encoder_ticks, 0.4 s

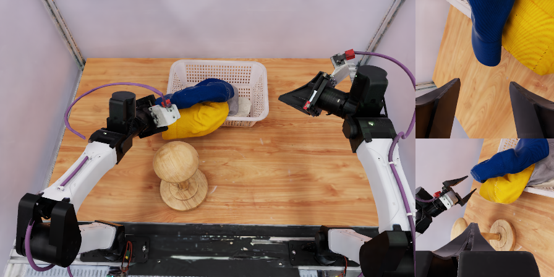R joints 0 68 65 -17 -47 43, 324 -165 327, 64 73 -22, 27 -49 -83, 0. L joints -13 73 48 -8 8 60, 380 224 173, 78 -33 -53, -62 -37 -69, 59. Camera -170 13 951, 51 3 -86, 2 -100 -2
2051,2821,2791,1858,1516,2543,0,1899,2874,2595,1959,2143,2729,59

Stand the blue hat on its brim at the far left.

2039,2807,2781,1882,1480,2584,0,1899,2874,2595,1959,2143,2729,58
